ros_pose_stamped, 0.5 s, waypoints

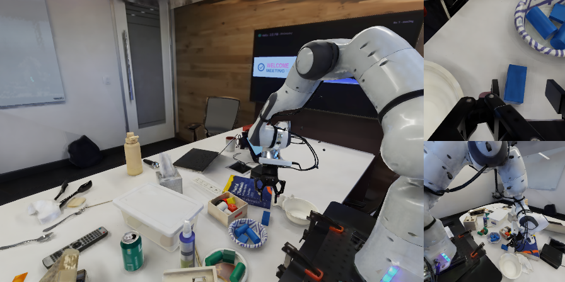R 406 -188 93, -33 53 -78, 85 52 0, 58. Camera 86 558 647, 63 -70 -34, -74 -67 3
pose: {position: {x: 0.4055, y: -0.1876, z: 0.0928}, orientation: {x: -0.461, y: -0.824, z: -0.160, w: 0.289}}
gripper: {position: 0.0583}

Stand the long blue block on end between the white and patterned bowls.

pose: {position: {x: 0.3945, y: -0.1648, z: 0.0266}, orientation: {x: -0.460, y: -0.823, z: -0.159, w: 0.292}}
